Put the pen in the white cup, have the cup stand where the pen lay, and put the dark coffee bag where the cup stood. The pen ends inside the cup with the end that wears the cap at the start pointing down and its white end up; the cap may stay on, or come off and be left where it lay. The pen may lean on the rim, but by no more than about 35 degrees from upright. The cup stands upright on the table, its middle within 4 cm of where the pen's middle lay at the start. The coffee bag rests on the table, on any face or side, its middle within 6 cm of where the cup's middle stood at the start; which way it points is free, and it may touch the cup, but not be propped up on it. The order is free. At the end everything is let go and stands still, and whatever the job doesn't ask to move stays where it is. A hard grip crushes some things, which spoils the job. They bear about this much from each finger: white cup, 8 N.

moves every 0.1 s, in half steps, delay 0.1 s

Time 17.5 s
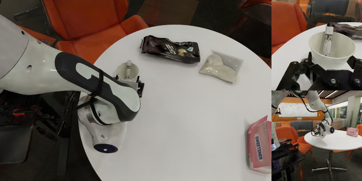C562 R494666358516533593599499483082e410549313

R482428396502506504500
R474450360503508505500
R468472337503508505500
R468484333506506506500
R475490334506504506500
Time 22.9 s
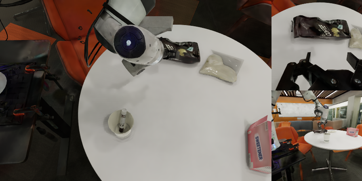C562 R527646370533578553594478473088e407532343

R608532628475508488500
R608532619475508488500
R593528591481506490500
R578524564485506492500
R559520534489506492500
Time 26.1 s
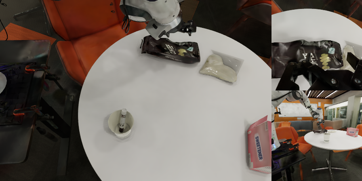C562 R549651399541584536591466474088e418550365

R518510541501500502461
R541520583501500502463
R562532619501500502473
R569570617500500500483
R568604604500500500493
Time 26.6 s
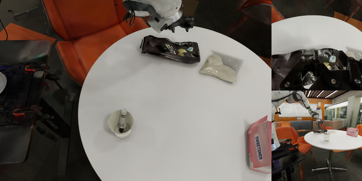C562 R552652409541584536591467473052e419555368

R551632561
R540644524
R528610485
R523570462
R526526443502514495500
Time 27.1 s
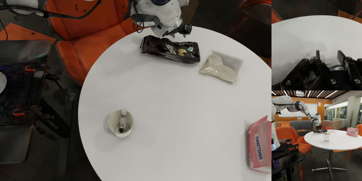C562 R556674418539585535591469474049e424577374

R527500433503526494500
R521494418504544495500
R509500404504558498500
R492504393502568499500
R478502389500574500500
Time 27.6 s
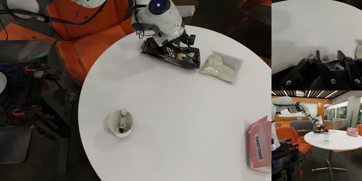C562 R562676403549584524580466451049e424578374

R463500390501576502500
R451500390501576502500
R433500398503562501500
R419500405503548501500
R403500414504530503500
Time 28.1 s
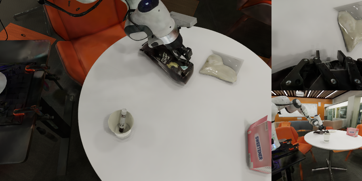C562 R558676386556583503556465425049e421573381

R391500418502516504500
R384500424503508505500
R377500433503502505500
R375500438504498507500
R376496440504496507500
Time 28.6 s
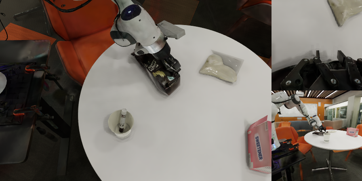C562 R545676372557582496545464418049e418562379

R376494440501494506500
R378492439501494506500
R380492438500496504500
R381492437500496504500
R394492444500494504500
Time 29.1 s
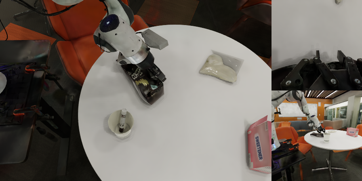C562 R527676360556583497545466418049e418549362

R407492450498494505500
R452478483497494504500
R492464514496494502500
R514412534498494501540
R518370538499496503540
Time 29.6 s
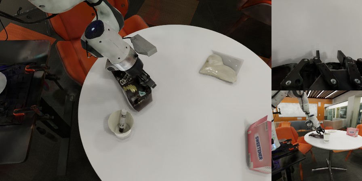C562 R518675353555583497546466418051e415542352

R518336533501496502537
R514318529504496500527
R501350522507498501518
R484394509506500503509
R475450500504500507500
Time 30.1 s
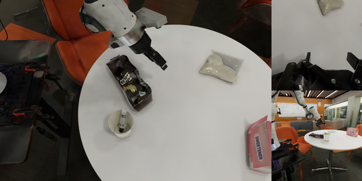C562 R524647358557582497547464420089e402530369

R476484497501500506500
R479502500501500506500
R484506504
R489502506
R492500507
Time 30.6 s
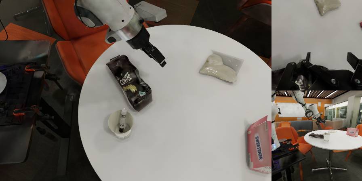C562 R522643357556583496547465419089e397527371

R494498506
R496498505
R496496502
R498496501
R498496501
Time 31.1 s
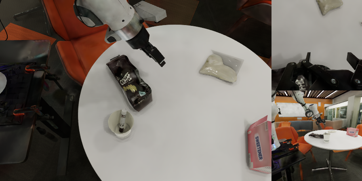C562 R521643358555584497548466419089e397527371

hold
hold
hold
hold
hold
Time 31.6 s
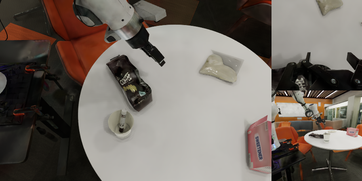C562 R521643358554584498548467419089e397526371

hold
hold
hold
hold
hold
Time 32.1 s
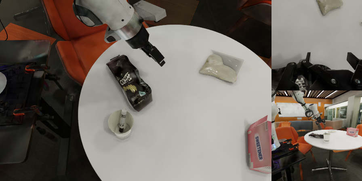C562 R521643358554584498548467419089e397526371

hold
hold
hold
hold
hold
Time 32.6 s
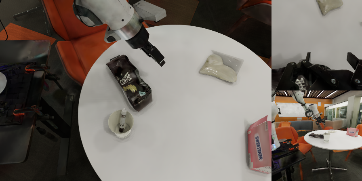C562 R521643358554584498548467419089e397526371

done
